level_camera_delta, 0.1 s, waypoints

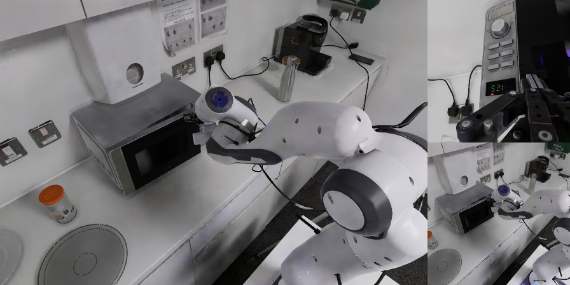R -64 626 779, -23 71 67, -95 -1 -31, 1. Camera 856, 0 70 72, 100 1 0

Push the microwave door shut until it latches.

R476514523497501496501
